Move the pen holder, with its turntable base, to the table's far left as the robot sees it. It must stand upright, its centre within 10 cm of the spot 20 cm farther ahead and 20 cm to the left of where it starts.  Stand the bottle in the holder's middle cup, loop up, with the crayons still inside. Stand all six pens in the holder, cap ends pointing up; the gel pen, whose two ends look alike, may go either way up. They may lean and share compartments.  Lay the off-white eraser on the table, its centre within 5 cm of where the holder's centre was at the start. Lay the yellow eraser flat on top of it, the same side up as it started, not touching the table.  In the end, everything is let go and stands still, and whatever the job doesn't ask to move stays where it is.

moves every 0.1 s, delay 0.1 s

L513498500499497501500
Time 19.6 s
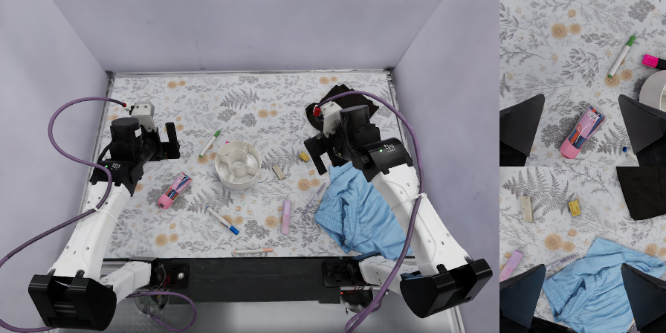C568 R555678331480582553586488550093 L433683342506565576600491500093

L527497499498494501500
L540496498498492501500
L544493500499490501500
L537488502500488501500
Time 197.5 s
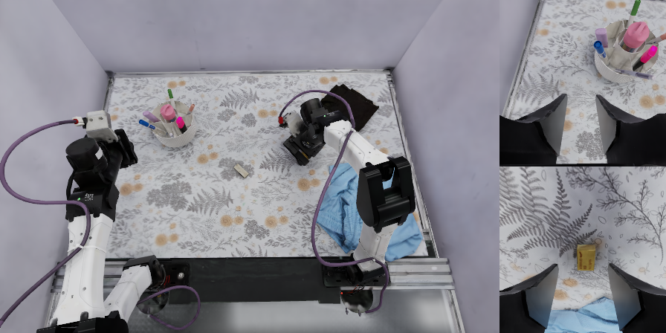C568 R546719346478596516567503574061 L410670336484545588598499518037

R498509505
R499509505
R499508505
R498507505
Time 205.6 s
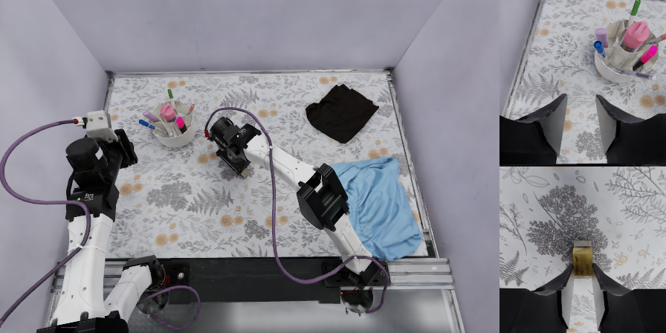C568 R490719335480597517567500574021 L410670336484545588598499518037

R500499500500500501521
R500499500500500501521
R500499500500500501520
hold
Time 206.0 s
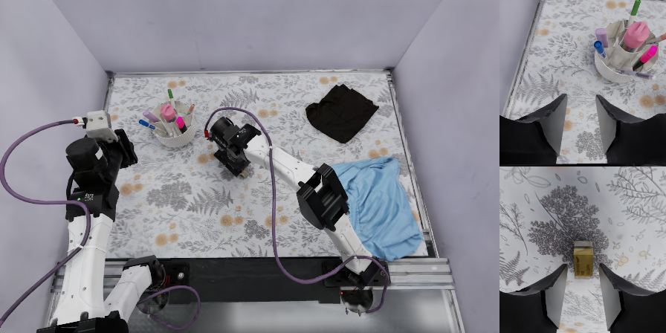C568 R489719335480596517567501574040 L410670336484545588598499518037

hold
R501498501
R501498501
R501484500
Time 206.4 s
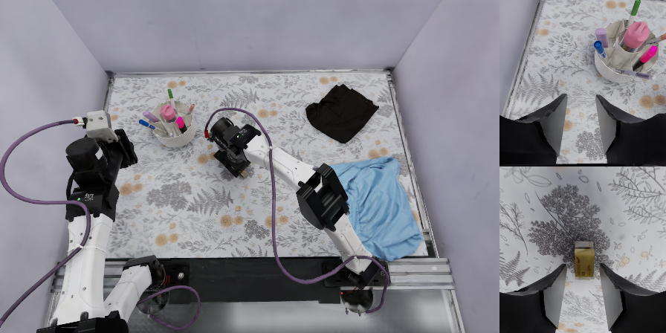C568 R489720335480597516567501574041 L410670336484545588598499518037

R502471498
R512466488
R520462480
R527463474
R519468481503501502500
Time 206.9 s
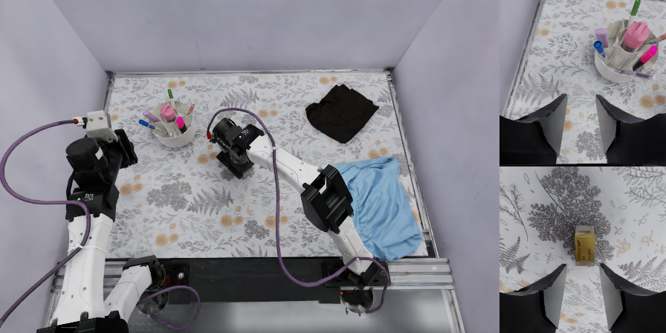C568 R495715329482597514567502574041 L410670336484545588598499518037

R513473488503501503500
R511481491503501502500
R513487489
R513485490
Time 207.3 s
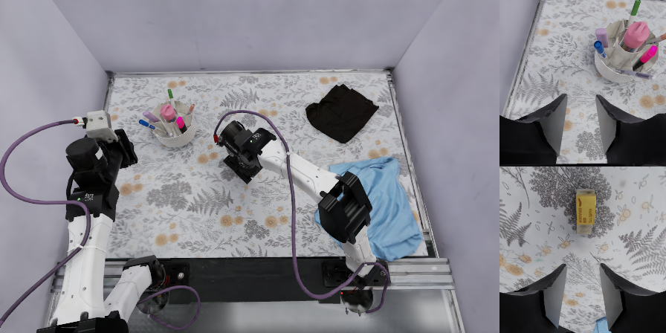C568 R500711325482597514567501574041 L410670336484545588598499518037

R509482494503501503500
R505483497503501503500
R504484497503500503500
R503486497503500502500
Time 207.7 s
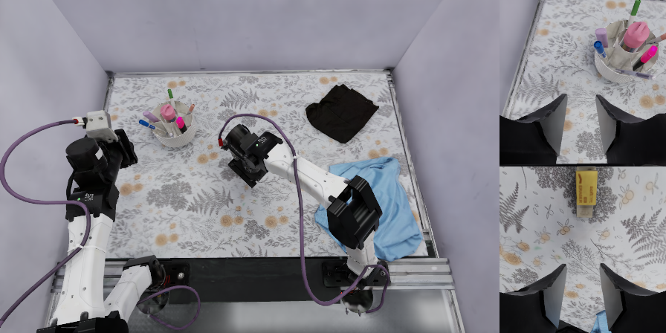C568 R502709322481597515567501574041 L410670336484545588598499518037

R506487495
R506485496503500502500
R505485497503501502500
R503486499502500502500
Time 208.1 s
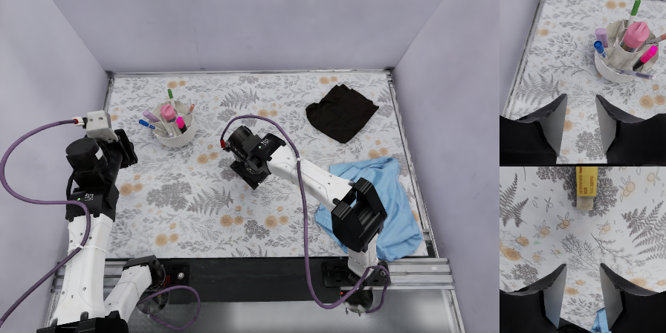C568 R504708321481597515567501574041 L410670336484545588598499518037

R501488500
R501490501
R500491501
R501491501
R500491501
R500491500
R500491500
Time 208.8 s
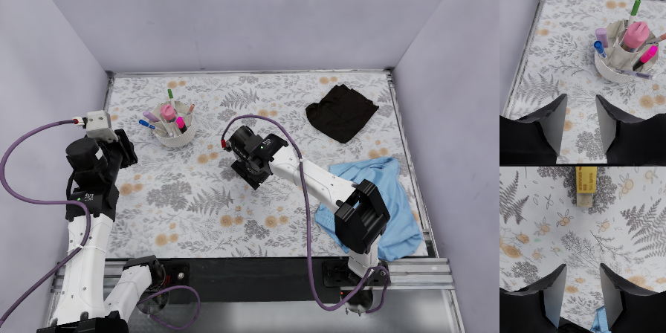C568 R504707321481597516567501574041 L410670336484545588598499518037

R500494500
R501497500
hold
hold
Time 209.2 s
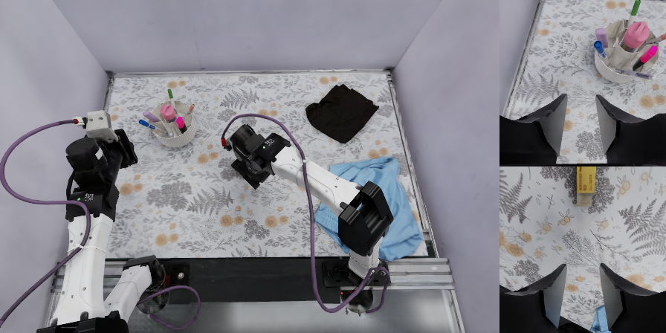C568 R504705321479596517567501574041 L410670336484545588598499518037

hold
hold
hold
hold
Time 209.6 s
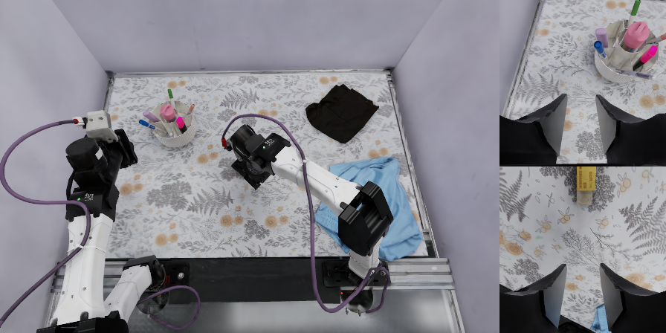C568 R505705320480597516567501574041 L410670336484545588598499518037

hold
hold
hold
hold
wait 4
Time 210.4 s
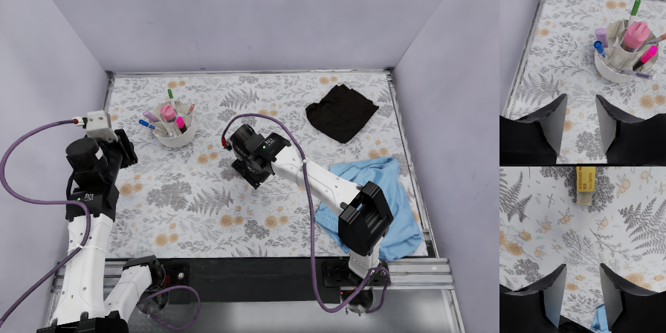C568 R504705321479596517567501574041 L410670336484545588598499518037

hold
hold
hold
hold
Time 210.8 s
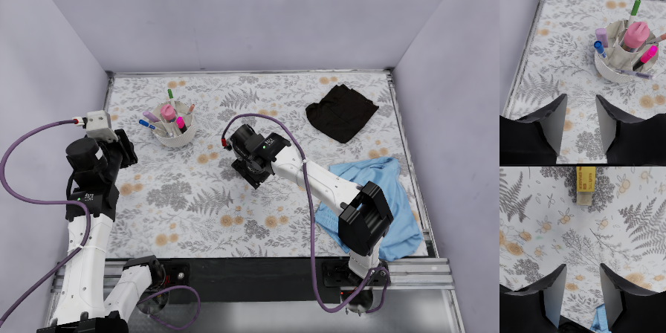C568 R504705321479596517567501574041 L410670336484545588598499518037

done
